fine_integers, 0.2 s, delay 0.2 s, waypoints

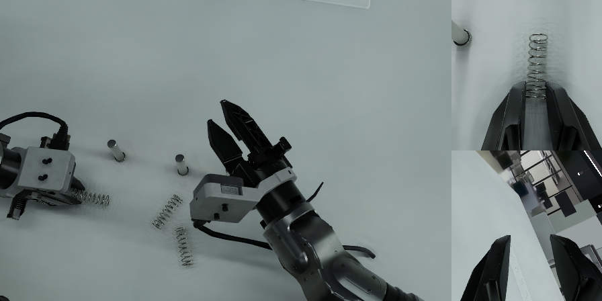R 320 53 166, 74 68 -2, 35 -35 87, 34. L 237 244 11, 1 -59 -81, -100 -2 0, 15. Camera 104 10 705, 32 5 -95, 17 -99 0
31955,5269,16629,13075,16411,20391,3352,23738,24366,1131,18830,-18449,6079,1530

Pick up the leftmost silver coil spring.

31878,5036,16583,12195,16636,19882,3318,23803,24182,3623,18836,-18430,6106,0
